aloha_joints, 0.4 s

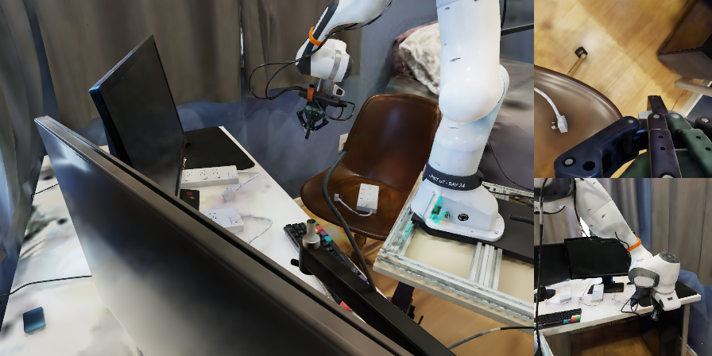R joints -5 19 -17 -130 40 145 20, 499 -170 87, 12 24 -96, 95 25 18, 0. Camera -25 877 588, 48 -71 -51, -83 -56 0
[-0.092, 0.339, -0.300, -2.276, 0.693, 2.532, 0.344, 0.00]

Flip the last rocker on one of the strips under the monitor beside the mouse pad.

[-0.050, 0.353, -0.185, -2.296, 1.191, 2.498, 0.352, 0.00]
